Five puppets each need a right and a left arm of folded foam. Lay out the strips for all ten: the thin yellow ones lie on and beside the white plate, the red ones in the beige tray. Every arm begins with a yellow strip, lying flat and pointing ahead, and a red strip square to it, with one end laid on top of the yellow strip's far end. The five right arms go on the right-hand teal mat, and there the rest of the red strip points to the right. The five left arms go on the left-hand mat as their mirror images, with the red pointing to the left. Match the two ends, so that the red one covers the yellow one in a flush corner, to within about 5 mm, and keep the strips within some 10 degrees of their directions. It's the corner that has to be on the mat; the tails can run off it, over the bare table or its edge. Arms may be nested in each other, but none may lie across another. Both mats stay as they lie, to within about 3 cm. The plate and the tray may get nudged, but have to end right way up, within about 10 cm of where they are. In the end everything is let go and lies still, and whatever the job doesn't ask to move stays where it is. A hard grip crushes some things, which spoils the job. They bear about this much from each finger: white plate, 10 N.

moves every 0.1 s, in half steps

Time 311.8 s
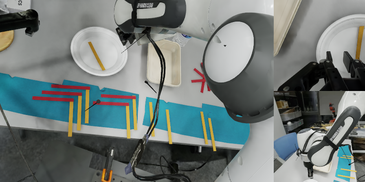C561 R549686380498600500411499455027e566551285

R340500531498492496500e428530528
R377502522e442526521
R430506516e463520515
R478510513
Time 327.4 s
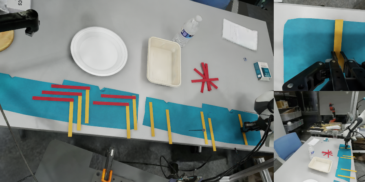C561 R696715313500600500400500494011e623574259

R498498499500500500510
R498496499
R498476499
R498456499
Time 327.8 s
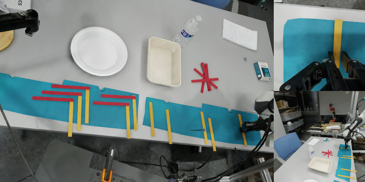C561 R696714313500600500400500494021e623574259

R497428500500514500500
R492404501499526502500
R482394505499540502506
R471394509499548502506
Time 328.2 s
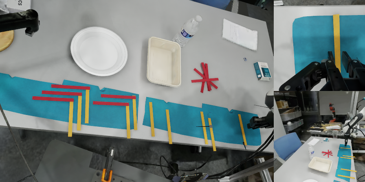C561 R698703316500600501400500506025e621568258

R459406520497554500505
R449418527497556500500
R442436539497556500500
R438450547497556500500
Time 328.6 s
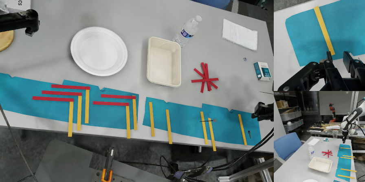C561 R693691323500600501405499532027e614560261

R437468551497556500500
R437480554497558500500
R439490555497558500500
R441494555497558500500
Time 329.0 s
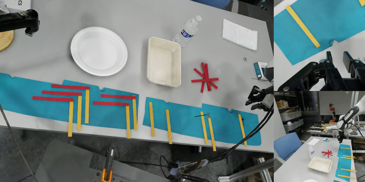C561 R684688333499600501417499556027e609558266

R443496556497556500500
R447496557497556500500
R450496560496556499500
R453496563496558499500
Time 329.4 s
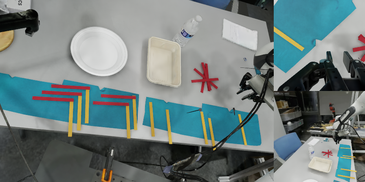C561 R675687343499600501435499576027e604558272

R455500567497558500500
R456504568498558499500
R461508566498554499500
R467512559497550497500
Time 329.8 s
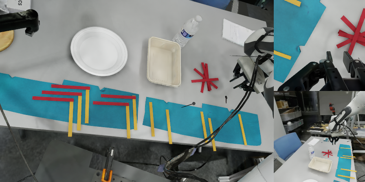C561 R667686354499600501458499591027e598559277

R476512548496542499500
R483512538496534499500
R489512530497528500500
R493512526498522499500
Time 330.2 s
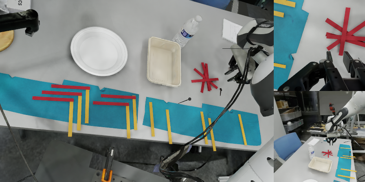C561 R662686361499600501472499596027e596562280

R496510520498518499500
R495510517498516499500
R498510511497514500500
R498510511497512500500
